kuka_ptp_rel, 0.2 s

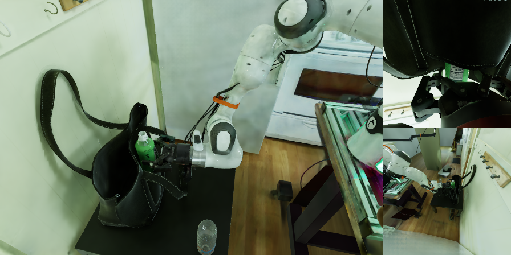R joints -38 84 37 -99 140 108 149, 721 86 260, 98 18 6, -18 98 -3, 89. Camera 450 540 869, 15 -70 -70, -98 -21 0

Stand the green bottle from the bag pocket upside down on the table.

PTP_REL {A1 -0.01, A2 0.03, A3 0.04, A4 0.04, A5 0.00, A6 -0.07, A7 0.00}
